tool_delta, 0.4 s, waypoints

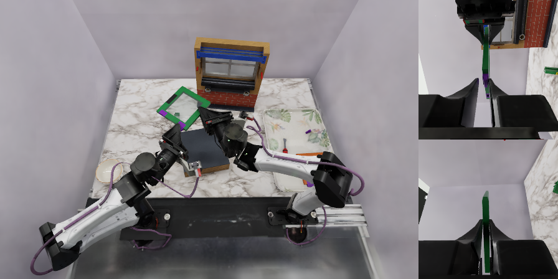R -23 639 487, -36 -2 93, -2 100 2, 10. L -103 635 403, 56 -2 83, -3 100 4, 17. Camera 949, 0 87 50, 100 0 0

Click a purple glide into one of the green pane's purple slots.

R498499499500498502490 L500502495499500500499
